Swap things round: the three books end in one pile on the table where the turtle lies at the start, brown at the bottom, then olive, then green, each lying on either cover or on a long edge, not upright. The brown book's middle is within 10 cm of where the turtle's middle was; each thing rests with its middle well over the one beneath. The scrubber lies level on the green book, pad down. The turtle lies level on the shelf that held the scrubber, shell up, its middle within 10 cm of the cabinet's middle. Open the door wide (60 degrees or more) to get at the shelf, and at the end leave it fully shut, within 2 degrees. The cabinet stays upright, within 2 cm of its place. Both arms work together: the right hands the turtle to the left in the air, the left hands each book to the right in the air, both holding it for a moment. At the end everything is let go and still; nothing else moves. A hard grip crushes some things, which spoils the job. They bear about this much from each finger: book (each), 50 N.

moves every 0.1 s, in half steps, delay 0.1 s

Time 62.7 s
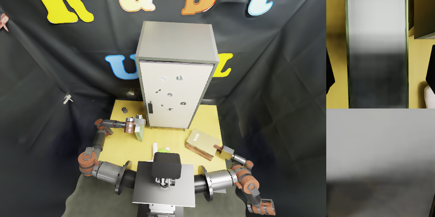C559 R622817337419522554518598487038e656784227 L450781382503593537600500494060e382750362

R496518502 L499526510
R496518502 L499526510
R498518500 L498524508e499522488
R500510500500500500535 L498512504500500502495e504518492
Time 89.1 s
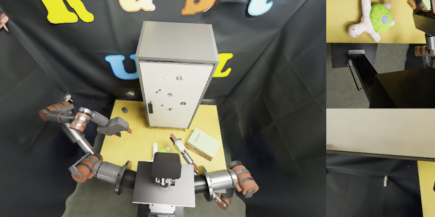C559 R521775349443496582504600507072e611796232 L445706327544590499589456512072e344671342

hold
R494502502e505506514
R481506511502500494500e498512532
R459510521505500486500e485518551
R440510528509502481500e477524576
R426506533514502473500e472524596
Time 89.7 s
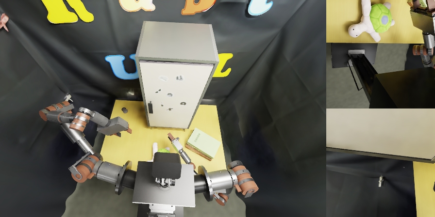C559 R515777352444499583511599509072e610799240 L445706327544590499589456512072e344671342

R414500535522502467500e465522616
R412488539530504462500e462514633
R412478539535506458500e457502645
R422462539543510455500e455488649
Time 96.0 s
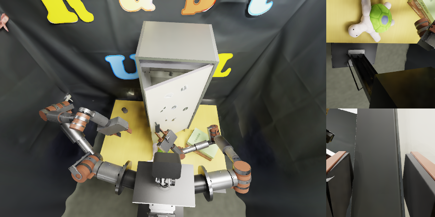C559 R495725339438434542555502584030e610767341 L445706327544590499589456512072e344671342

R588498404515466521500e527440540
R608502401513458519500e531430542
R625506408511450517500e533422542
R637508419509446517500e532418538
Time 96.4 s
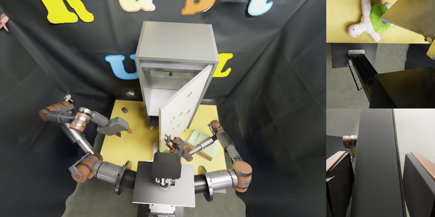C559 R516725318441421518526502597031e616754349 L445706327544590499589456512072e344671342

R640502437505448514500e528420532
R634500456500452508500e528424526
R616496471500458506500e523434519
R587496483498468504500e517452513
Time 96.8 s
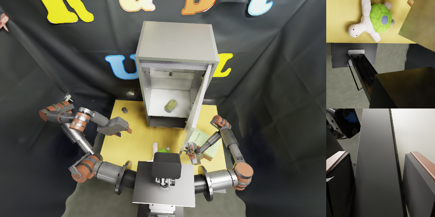C559 R546725306448415495485503599031e621739355 L445706327544590499589456512072e344671342

R550496493498482500500e508470507
R518498499e504486504
R504498500
hold
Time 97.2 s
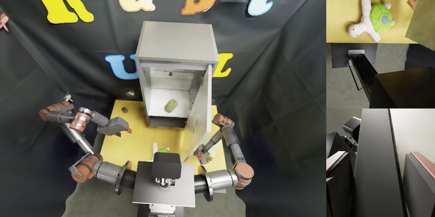C559 R556725304449415489474503596031e624733357 L445706327544590499589456512072e345671342

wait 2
L506500504500502502500e508494502
L527496512500508504500e529478510
L556492527500516506500e555462517
L579494539502520508500e579448521
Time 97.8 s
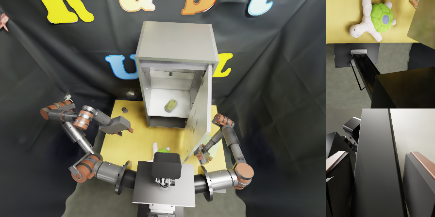C559 R556725304449415489474503596031e624733357 L451706330541591496591459505072e352666344

L595504552505522512500e602442522
L606516566509524513500e621440519
L613530579513522515500e635442512
L609542583517522519500e640450503
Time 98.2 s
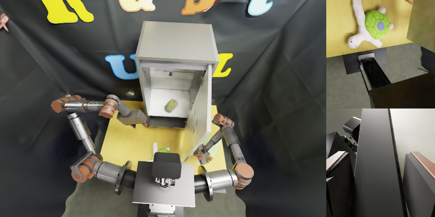C559 R556725304449415489474503596031e624733357 L470708342533594495594466489072e371656347

L599550586519520519500e640460495
L583548583521518517500e624472488
L567542574521516517500e607482485
L546532557517512513500e583490487
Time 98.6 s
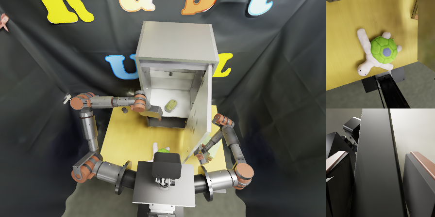C559 R556725304449415489474503596031e624733357 L490717360521598505594481470072e398649347

L526520534510508507500e548494491
L509508513504502504500e520498495
hold
hold
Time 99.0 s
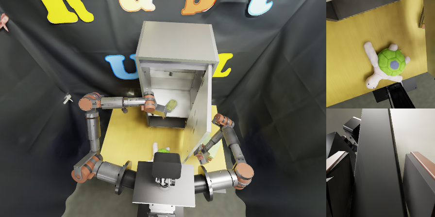C559 R556725304449415489474503596031e624733357 L495721367517598510593488465072e408647345

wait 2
L506506508e510502501
L526520532500504500500e532510504
L546540567500508500500e563522508
L560558597504510500500e585532511
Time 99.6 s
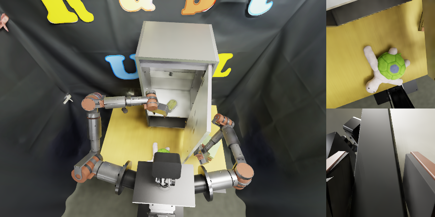C559 R556725304449415489474503596031e624733357 L501724374517598510592488462072e415650345

L563568612510514501500e597542508
L562568622516516503500e604552504
L554556623520516503500e598554500
L546544603522516503500e584552495
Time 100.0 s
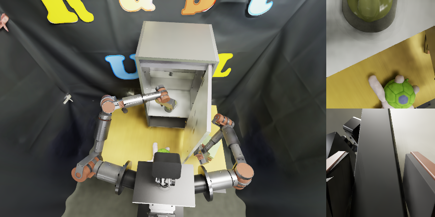C559 R556725304449415489474503596031e624733357 L514737400519596519586493449072e434659346

L539530582522514503500e566544494
L523516545512510503500e538528496
L507508516e516512499
L502502502
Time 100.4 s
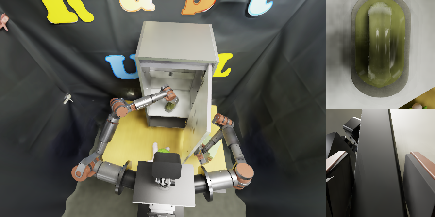C559 R556725304449415489474503596031e624733357 L520741412520594528582500443072e444666346

hold
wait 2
L502512504500500500494
L504524506500502500494
L504528506500502500488
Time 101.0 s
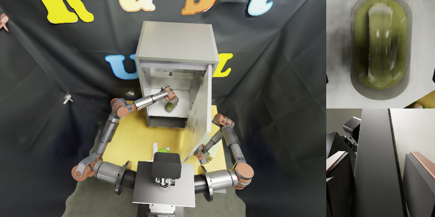C559 R556725304449415489474503596031e624733357 L520744412519594527582500442068e445667346

L504526506500502500488
L502526506500502500488
L502518504500502500490
L502518504
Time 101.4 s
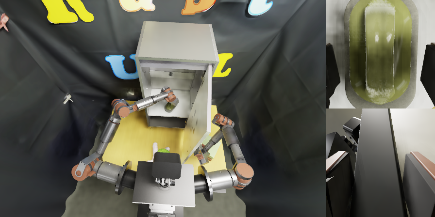C559 R556725304449415489474503596031e624733357 L521749413520594527581500441051e446670348

L504524506e497522514
L504526508e497526516
L506524504500502500500
L504522504
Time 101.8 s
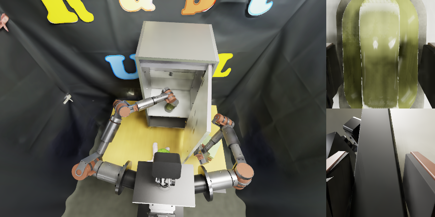C559 R556725304449415489474503596031e624733357 L522753415520594527580500441050e446674350

L502520504
L502512502
L500504500500502500494
L500502500500502500494
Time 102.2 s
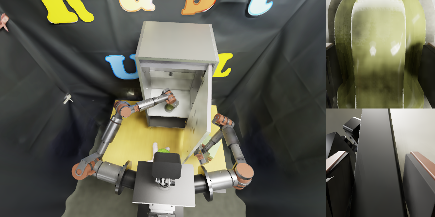C559 R556725304449415489474503596031e624733357 L523756415520594527580500440046e447675350

L500500500500500500488
L500500500500500500488
L500500500500500500488
L498502500500500500488
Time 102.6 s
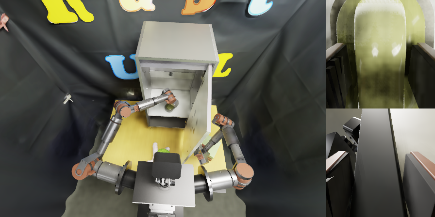C559 R556725304449415489474503596031e624733357 L523756416521594528580500440032e447675350

L500500500500500500488
L500500500498500500488
L500502500498500500488
L500502500500500500488
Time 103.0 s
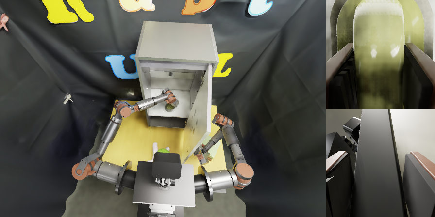C559 R556725304449415489474503596031e624733357 L523756416521594527580500440023e446676351

L500500500500500500494
L500500498500500500494
L500488500500500500494
L500476500500500500504
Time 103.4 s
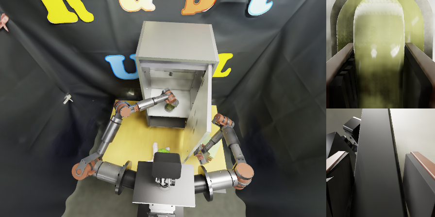C559 R556725304449415489474503596031e624733357 L523756416521594527580500440023e446675350

L500472502
L500470500
L500470500e494500504
L500472502e496504504
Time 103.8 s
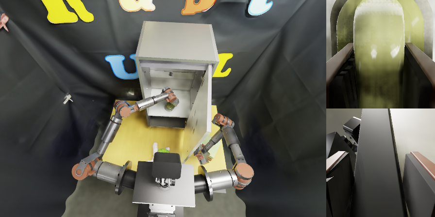C559 R556725304449415489474503596031e624733357 L523749415521594528579501439023e446674350

L502486500
hold
hold
hold
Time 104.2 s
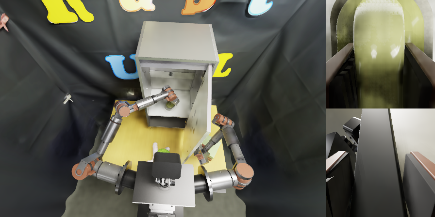C559 R556725304449415489474503596031e624733357 L523748416521594528580500440023e445673350

L499496490498502502500e500496498
L500494460498512506500e492480493
L495492426497524510500e481456487
L484486399495534516500e473442480
L473484379497540518500e466432472
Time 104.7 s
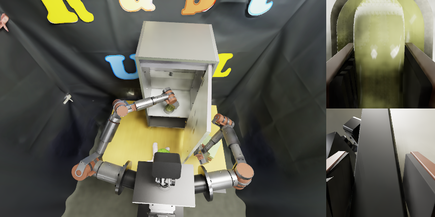C559 R556725304449415489474503596031e624733357 L521747401517596521568504427023e442666347

L460488370497540520500e462428466
L448486375499540522500e464432464
L445490389499536520500e466442464
L449492415501528516500e472456472
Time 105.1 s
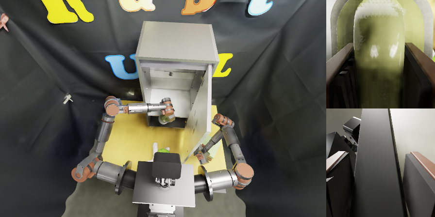C559 R556725304449415489474504596031e624733357 L511745374507598516543511410023e436654341

L467496452501516510500e483474481
L489496485500506502500e496490492
hold
hold
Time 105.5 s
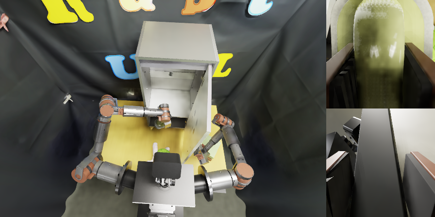C559 R556725304449415489474504596031e624733357 L506745367504599516535513407023e432649338

hold
hold
L494512500498506502500e495508512
L472544502492520502500e471528544
L448582495486538501500e437554580
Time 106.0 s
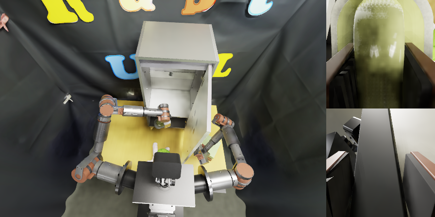C559 R556725304449415489474504596031e624733357 L504748368504599513528512405023e428654344

L429612484482554497500e408584604
L420628467480562493500e392610607
L419628447479564487500e380630596
L428612432483562479500e376634574
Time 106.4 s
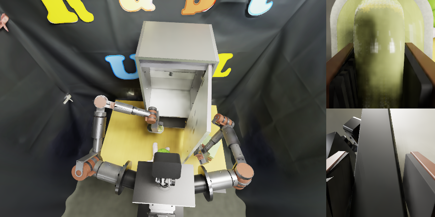C559 R556725304449415489474503596031e624733357 L488774361512599497482499402023e408672361

L439590428485554477500e385624547
L454564437489540481500e409600526
L474534462495520486500e444558509
L489512483498506494500e478522503
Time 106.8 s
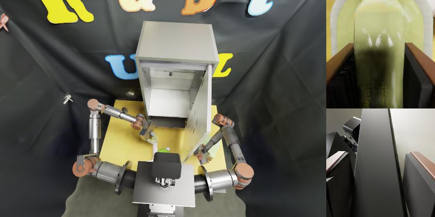C559 R556725304449415489474504596031e624733357 L478788348523596484452496412023e390692370

L498502496
hold
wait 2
L493522512500502498500e488516503
L470578538498504494500e460558504
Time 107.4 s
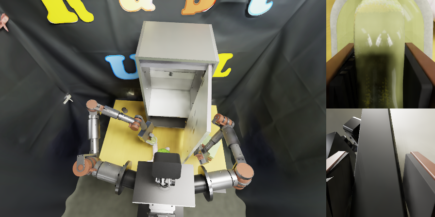C559 R556725304449415489474504596031e624733357 L478789348524596484452497413023e386696370

L433646554497506490500e430600500
L399684546498508492500e413616489
L381682519498508500500e421608479
L408624500498506502500e445570479
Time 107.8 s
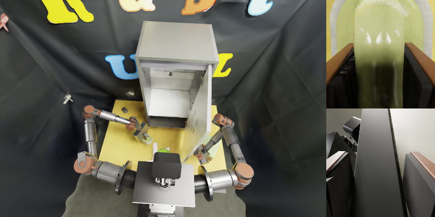C559 R556725304449415489474504596031e624733357 L459823359528594482445500416023e373714369

L457552493e475526489
L492510498
hold
hold
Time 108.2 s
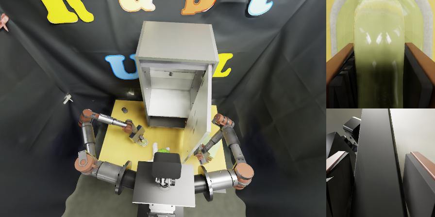C559 R556725304449415489474504596031e624733357 L454830357528594480444499417023e368721367

hold
L500512500500500500507
L500524500
L500528498
L500528498
L498528500
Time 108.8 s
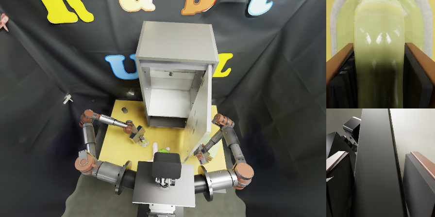C559 R556725304449415489474504596031e624733357 L455835358528594480444499417023e369723367

L498522500
L500510498500500500518
L500502498500500500518
L500500500500500500505
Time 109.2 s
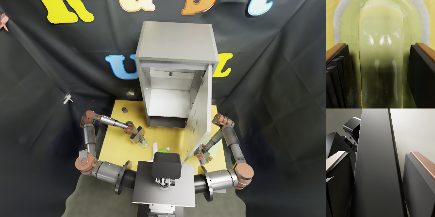C559 R556725304449415489474504596031e624733357 L455838358528594480444499417041e370725367

hold
hold
hold
L496490502500500500532
L494478504500500500532
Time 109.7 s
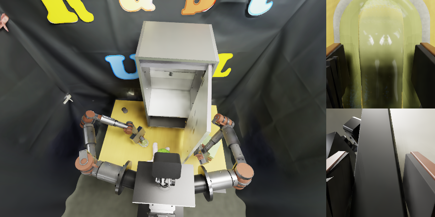C559 R556725304449415489474504596031e624733357 L454837358528594480444499417060e370725367

L492474506500500500512
L492474506e480494493
L494478506e480498493
L496476506
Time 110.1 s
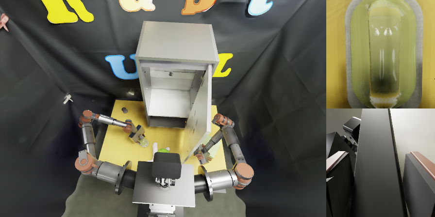C559 R556725304449415489474504596031e624733357 L453832359528594481444500417073e367723366

L492474504
L492474506
L492474506
L494478506
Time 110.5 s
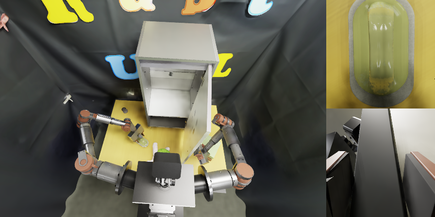C559 R556725304449415489474504596031e624733357 L451827360528594480444499417073e364720365

L498490504
hold
hold
hold
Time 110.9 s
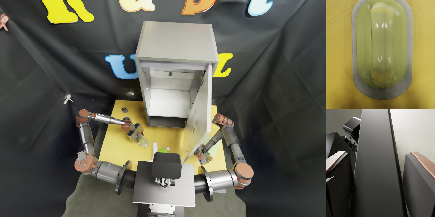C559 R556725304449415489474504596031e624733357 L451825361528594480444500417073e367718366

L516494495502508500500e518492507
L551482479508532502500e568470526
L580472463512554503500e621444539
L584468457516564507500e650428533
L562474464517558511500e639428518
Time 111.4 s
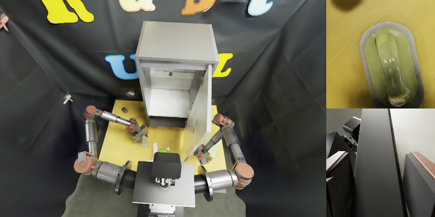C559 R556725304449415489474504596031e624733357 L464820354519596480419504441073e382710371

L537484476511540509500e596450504
L513494491504516504500e538478500
hold
hold
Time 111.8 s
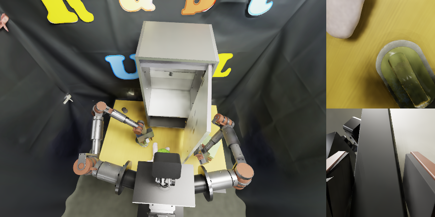C559 R556725304449415489474504596031e624733357 L469818351512598482410503456073e399702372

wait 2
L510504495502506500500e518494499
L531514486504520502500e566484496
L553526479506534506500e619476487
L563534476510542507500e650470471
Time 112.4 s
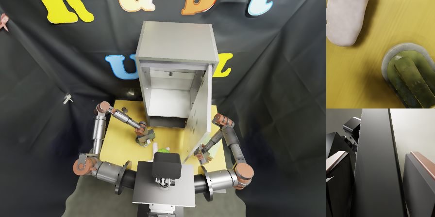C559 R556725304449415489474504596031e624733357 L475821348508598483405502470073e411700370

L563536478512544507500e658470456
L551530485512538507500e629480452
L534520492510524505500e584488463
L512508495504508502500e531496484
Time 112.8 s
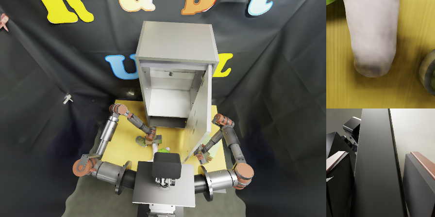C559 R556725304449415489474504596031e624733357 L486828344500600490400499496073e435696364

hold
hold
hold
hold
L500512498500500500490
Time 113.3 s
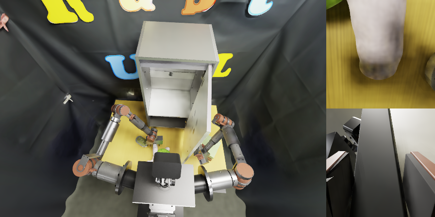C559 R556725304449415489474504596031e624733357 L486828345499600491400499496073e439696362

L500524498500500500490
L500530496500500500494
L500528496
L500528498
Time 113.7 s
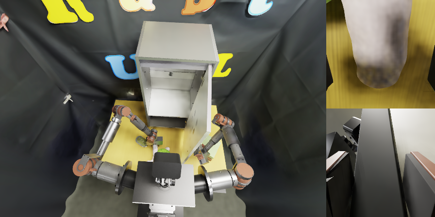C559 R556725304449415489474504596031e624733357 L486832344500600491400499496062e440698362

L500528498e496532506
L500528496e494534506
L502528494
L500526496
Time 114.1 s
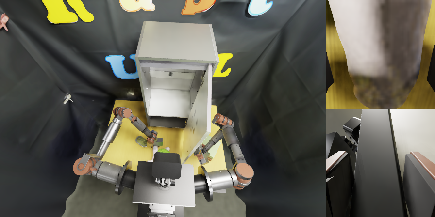C559 R556725304449415489474504596031e624733357 L486839344500600491400500496062e441705363

L500524498
L500516500
L500508498500500500490
L500502498500500500490e492510504
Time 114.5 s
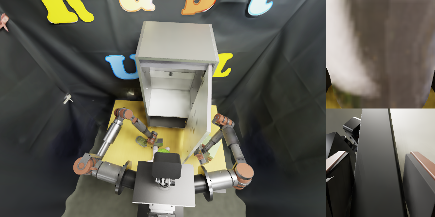C559 R556725304449415489474504596031e624733357 L486842344500600491400499496056e441708363

L500500500500500500481e490508505
L502500500500500500481
L500500500500500500481
L500500500500500500481
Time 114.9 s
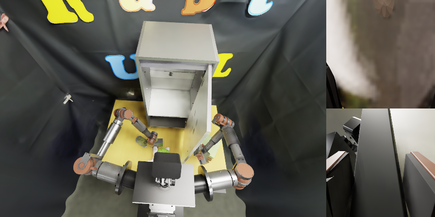C559 R556725304449415489474504596031e624733357 L487842344500600491400500496038e441709363

L500500500500500500481
L500500500500500500490
L500500500500500500490
L500488500500500500490
